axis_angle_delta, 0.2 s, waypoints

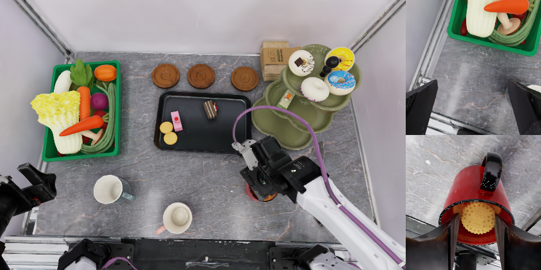R 214 -184 75, 12 10 -99, 63 -78 0, 46. L 195 420 222, 73 28 -62, 35 -94 0, 92. Camera 150 2 766, 31 0 -95, 2 -100 0

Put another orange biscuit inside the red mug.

right position: 0.0 0.0 0.0; rotation: -0.60 -0.16 -0.78 0.2; gripper: 5.8
left position: 0.0 0.0 0.0
